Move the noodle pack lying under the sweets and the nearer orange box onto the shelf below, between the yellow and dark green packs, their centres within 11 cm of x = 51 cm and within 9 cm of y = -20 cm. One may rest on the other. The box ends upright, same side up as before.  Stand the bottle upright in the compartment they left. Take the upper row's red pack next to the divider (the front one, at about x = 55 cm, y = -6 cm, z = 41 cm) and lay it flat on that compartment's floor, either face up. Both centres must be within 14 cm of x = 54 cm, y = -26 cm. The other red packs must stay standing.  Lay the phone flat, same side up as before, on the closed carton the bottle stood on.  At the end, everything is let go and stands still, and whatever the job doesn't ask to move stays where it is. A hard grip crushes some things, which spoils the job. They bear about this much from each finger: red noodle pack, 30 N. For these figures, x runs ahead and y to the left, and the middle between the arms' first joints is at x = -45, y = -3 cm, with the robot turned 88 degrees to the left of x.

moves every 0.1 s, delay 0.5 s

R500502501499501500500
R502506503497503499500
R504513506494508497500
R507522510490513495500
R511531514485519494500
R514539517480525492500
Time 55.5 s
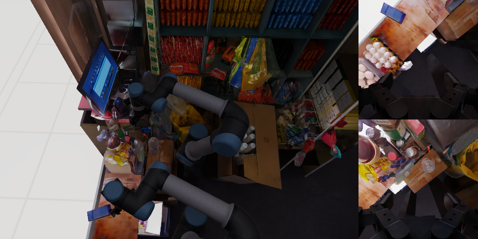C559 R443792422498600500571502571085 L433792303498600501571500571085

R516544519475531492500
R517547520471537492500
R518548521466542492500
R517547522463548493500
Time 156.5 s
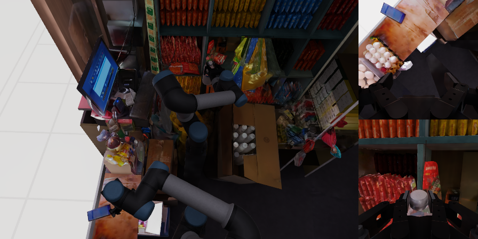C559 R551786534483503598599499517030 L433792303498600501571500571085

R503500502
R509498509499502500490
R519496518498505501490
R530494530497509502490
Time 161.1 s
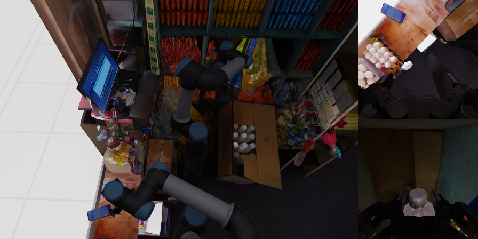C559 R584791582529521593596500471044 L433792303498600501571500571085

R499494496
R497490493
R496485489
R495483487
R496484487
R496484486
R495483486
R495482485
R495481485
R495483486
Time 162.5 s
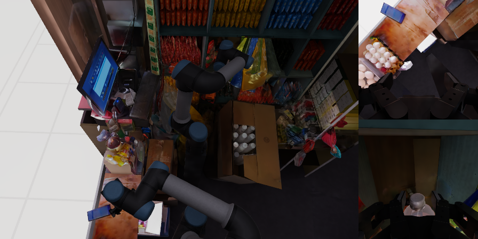C559 R582785577529521593596500470044 L433792303498600501571500571085

R499498499
hold
hold
hold
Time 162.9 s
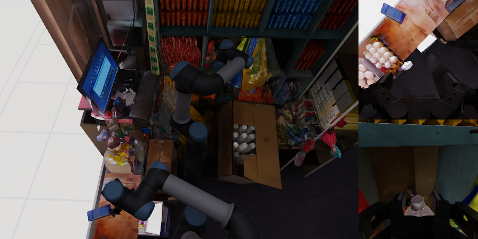C559 R581782574529521593596500470044 L433792303498600501571500571085

hold
hold
L497502501
L487507506500502500500
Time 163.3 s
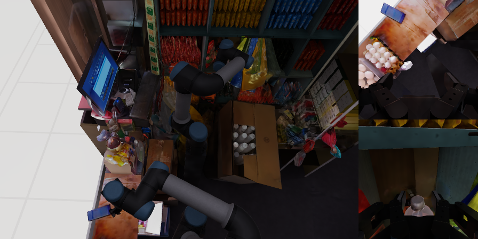C559 R581781574529521593596500470044 L433792303498600501571500571085

L472516512500504500500
L454528518500507500500
L436542525500510500500
L421558529499513500500
L409575532499515500500
L403593532499517500500
L424576524500513500500
L425589521500514500500
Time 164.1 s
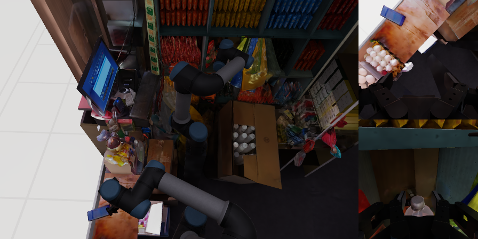C559 R581781574529521593596500470044 L428795306498600501573500569085

L427602517500515500500
L444583513500512500500
L443598511500513500500
L447609507499514500500
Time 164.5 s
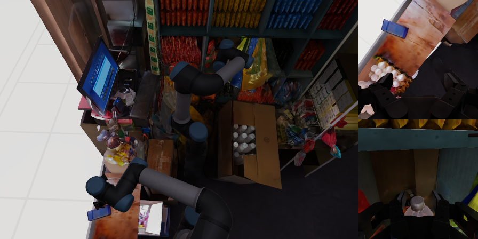C559 R581781574529521593596500470044 L408811313499600501580501560085

L449623504499515499500
L462600502499512500500
L468602499500512499500
L475599496500511500500
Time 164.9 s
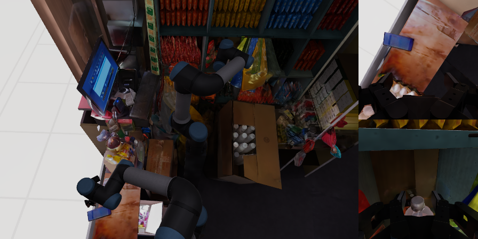C559 R581781574529521593596500470044 L391833318499600501587501550085

L480596494500511500500
L485587494500510500500
L490567494500508500500
L494545496500505500500
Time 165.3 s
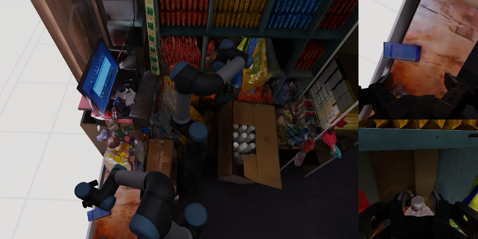C559 R581781574529521593596500470044 L379859320500600500592500540085

L496526497
L498514498
L498507499
L499503500
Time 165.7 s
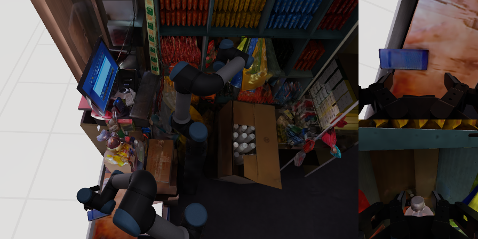C559 R581781574529521593596500470044 L374882319500600500595500531085

L499502500
hold
hold
hold
